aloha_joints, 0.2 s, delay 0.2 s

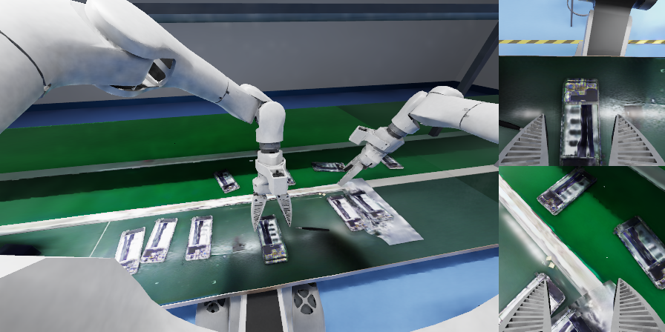R joints -16 -59 -72 -69 21 -35 68, 366 -352 80, 20 32 -92, 85 -53 0, 100. L joints -22 5 134 -74 -35 -33 -62, 126 -32 77, -32 -5 -95, -17 98 1, 99. Base. Camera -235 26 572, 81 2 -59, 2 -100 -1
[-0.380, 0.087, 2.341, -1.290, -0.602, -0.572, -1.089, 0.83, -0.274, -1.028, -1.248, -1.200, 0.367, -0.610, 1.178, 0.83, 0.000, 0.000, 0.000]

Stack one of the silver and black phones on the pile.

[-0.445, 0.120, 2.367, -1.360, -0.570, -0.518, -1.033, 0.84, -0.274, -1.028, -1.248, -1.200, 0.367, -0.610, 1.178, 0.84, 0.000, 0.000, 0.000]
